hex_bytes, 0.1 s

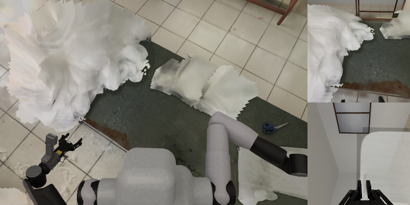R 781 831 41, 98 -8 -17, 8 100 0, 9. L -434 1118 258, 31 57 76, 92 1 -38, 70. Camera 1332, -1 93 38, 100 1 0

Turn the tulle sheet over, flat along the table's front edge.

7ED8058078077FA7FBFFF800800800800800800000
